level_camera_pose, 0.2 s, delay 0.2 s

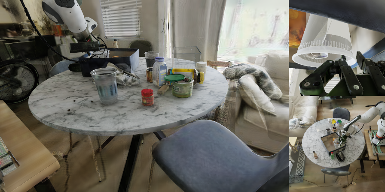R -329 139 891, -8 71 70, -99 1 -12, 30. Camera 268, -2 45 89, 100 5 0
R418535473492571570401501488030

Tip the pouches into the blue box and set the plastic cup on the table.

R418535473492571570401501488000
